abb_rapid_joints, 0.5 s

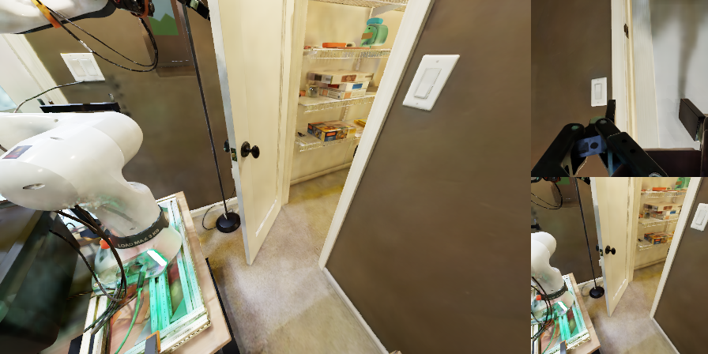R joints -24 -80 40 -137 12 114 36, 324 166 1302, 71 -41 -57, 50 86 1, 60. Camera 139 -420 1222, 41 69 -59, 86 -52 -1
MoveAbsJ [-23.8,-80.1,40.0,-136.8,11.9,113.9,36.5], vmax, fine, tool0;
g_MoveTo 59.8;

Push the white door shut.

MoveAbsJ [-36.8,-73.7,43.3,-132.3,8.7,114.4,41.9], vmax, fine, tool0;
g_MoveTo 59.7;
